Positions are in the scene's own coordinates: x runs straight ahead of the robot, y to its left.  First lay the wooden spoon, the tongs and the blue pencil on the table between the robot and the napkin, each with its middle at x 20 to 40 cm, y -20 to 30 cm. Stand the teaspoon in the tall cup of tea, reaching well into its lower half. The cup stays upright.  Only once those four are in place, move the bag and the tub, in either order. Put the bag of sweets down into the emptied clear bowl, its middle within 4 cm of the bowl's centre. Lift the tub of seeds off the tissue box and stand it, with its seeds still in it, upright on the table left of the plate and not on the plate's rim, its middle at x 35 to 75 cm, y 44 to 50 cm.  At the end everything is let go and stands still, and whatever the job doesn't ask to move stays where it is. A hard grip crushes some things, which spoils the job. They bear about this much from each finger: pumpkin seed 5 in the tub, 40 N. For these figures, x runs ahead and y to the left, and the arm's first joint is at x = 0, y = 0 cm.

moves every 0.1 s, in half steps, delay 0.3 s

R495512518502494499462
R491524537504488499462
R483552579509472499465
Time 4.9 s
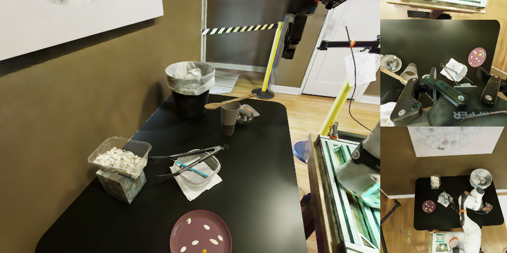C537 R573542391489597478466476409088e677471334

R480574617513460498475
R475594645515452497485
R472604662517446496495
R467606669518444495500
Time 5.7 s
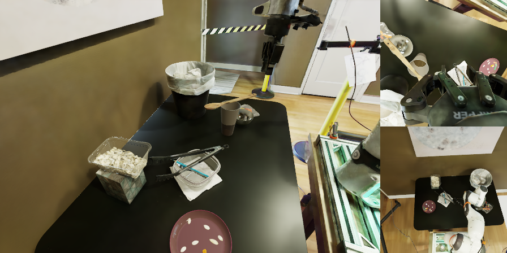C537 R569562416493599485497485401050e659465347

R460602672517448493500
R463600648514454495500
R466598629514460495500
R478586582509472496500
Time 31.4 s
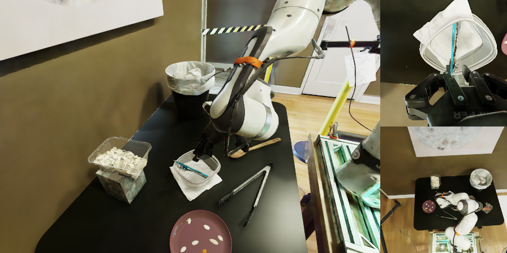C537 R503623370450586502494499400033e594491386

R491508504
R491506501501504502500
R493504500
R496504501e496498493
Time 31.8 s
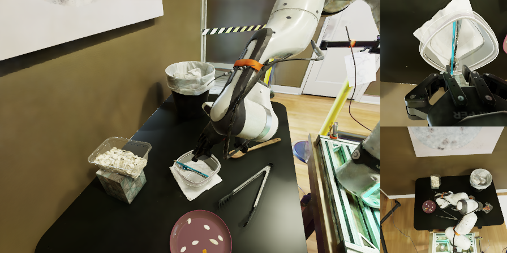C537 R502623371449586504493500400032e593492386

R497504502e496498493
hold
hold
hold
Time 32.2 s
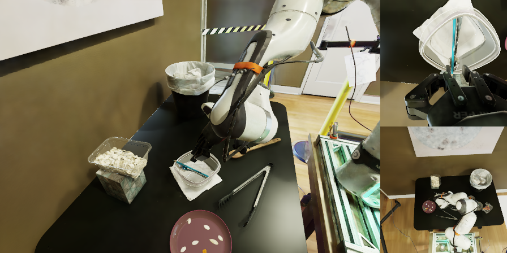C537 R501624371449586505491500400032e592492385

hold
hold
R488516503500500500494
R475532505500500500494
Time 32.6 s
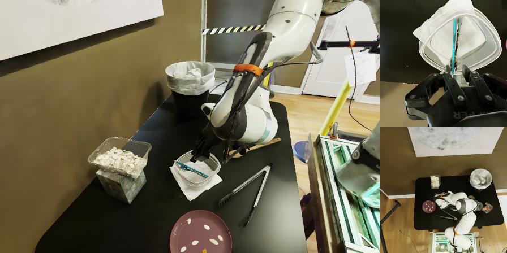C537 R501624371449586505491500400032e592492384

R462556504499498498495
R455576501e446560498
R462576494e447556497
R471568489
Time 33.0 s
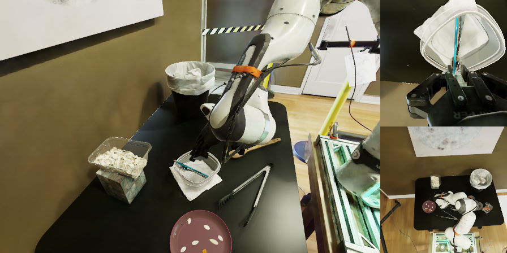C537 R500625372448585506491501400026e590493384

R484546487
R490528490
R494516494
R497512499
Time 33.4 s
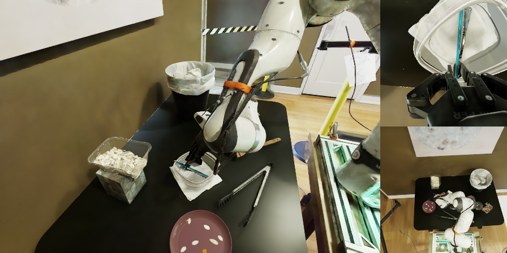C537 R495634372449586505492501400026e584499382

R499512498
R499512498
R499512498
R498510501
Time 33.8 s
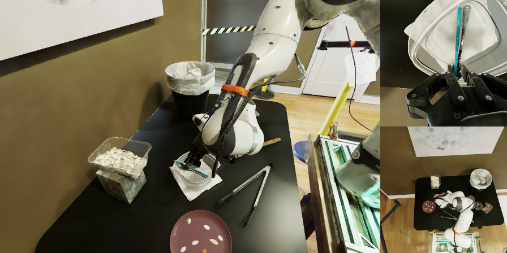C537 R494635371449586505492501400026e583501382

R497508502
R498504504e497496492
Re499494491
hold
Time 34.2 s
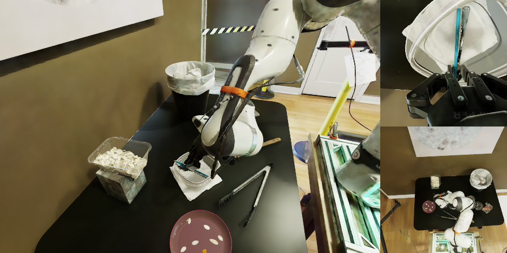C537 R494637371449586504492500400026e582502383

R502496496
R502494496
R502494496
R502494499
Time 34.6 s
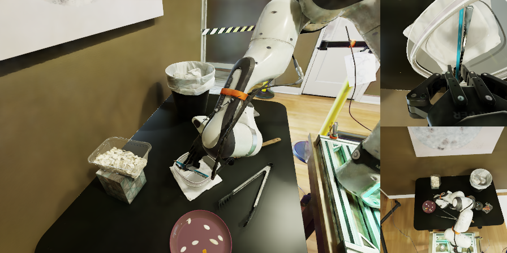C537 R494638372449586504491500400026e582502383

R503494501
R503494501
R503494501
R504496499
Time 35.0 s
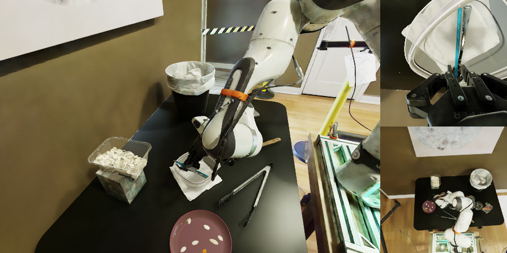C537 R494638371449586504491500400026e582502382

R504498499
R506500498
R506500498
R504500499
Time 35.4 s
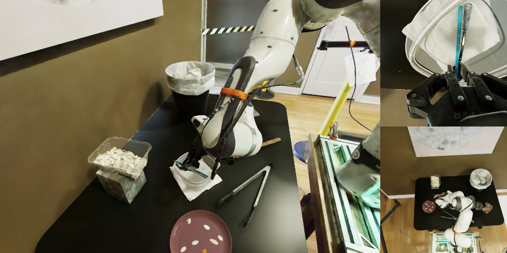C537 R493637371449586504492500400026e582502382

hold
hold
hold
hold
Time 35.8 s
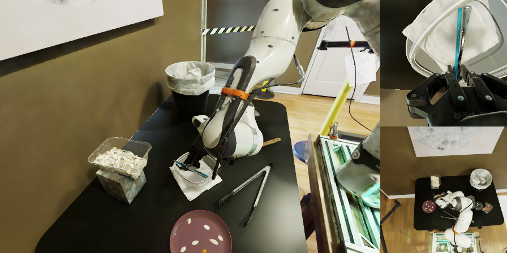C537 R494637371449586504492500400026e582501382

R500502500500500500474
R499502498500500500474
R499502498500500500477
R499502498500500500488
R499502498500500500494
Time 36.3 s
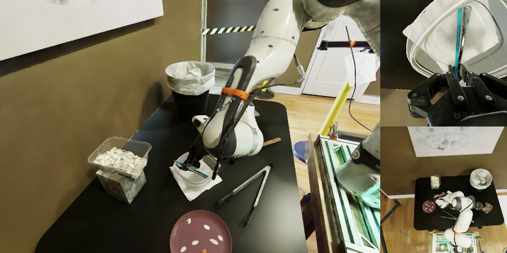C537 R494637371449586504492500400018e582501382

R499502498500500500494
R493480500499500498494
R485458503
R477408506500502493494
R468362507499502488494e543360289
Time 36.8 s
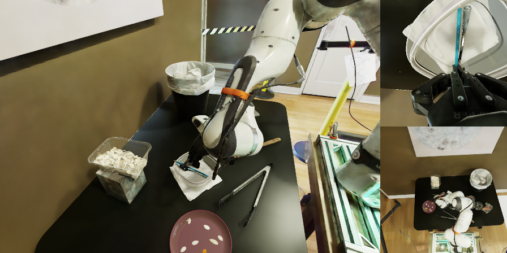C537 R494637371449586504492500400006e582500380

R483348504504498488494e563356269
R496344493502496492494e581372295
R527344489499496488494e608386335
R548378489498498487494e606412392
